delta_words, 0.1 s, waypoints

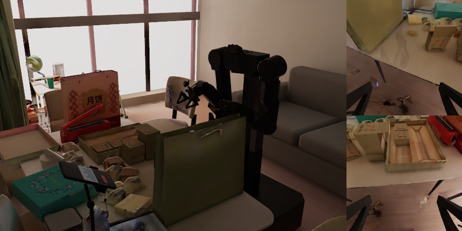R 56 644 1957, -72 57 -41, -49 1 87, 99. L 233 681 1690, -49 42 -76, -84 0 54, 99. Base. Camera 848, 0 34 94, 100 0 0

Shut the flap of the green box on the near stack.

R right 0 tipaway 0 L down 1 tipaway 1 ccw 1 close 1 B510501503
